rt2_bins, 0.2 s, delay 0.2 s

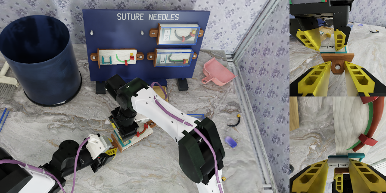R 311 -3 66, -14 19 -97, -85 -53 2, 41. L 261 24 54, 49 -80 -35, -85 -53 1, 28. Camera -1 2 841, 51 -11 -85, -4 -99 11

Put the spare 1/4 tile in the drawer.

0 127 128 128 128 128 128 179 128 128 128 127 127 128 216
